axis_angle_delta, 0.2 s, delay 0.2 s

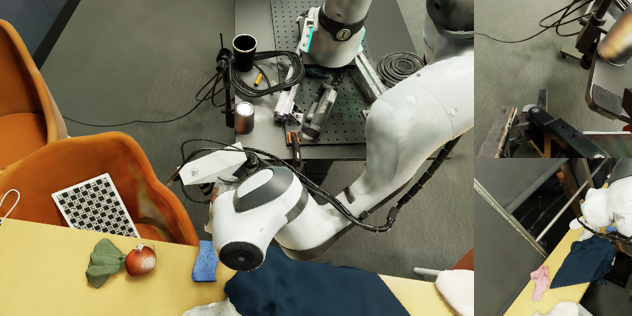R 370 -297 212, -79 -12 -60, -33 91 25, 80. Camera 717 -258 899, -46 -2 -89, -3 100 -1

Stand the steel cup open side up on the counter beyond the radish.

position: -4.4 3.5 5.2; rotation: -0.60 0.57 -0.55 26.5; gripper: 8.0
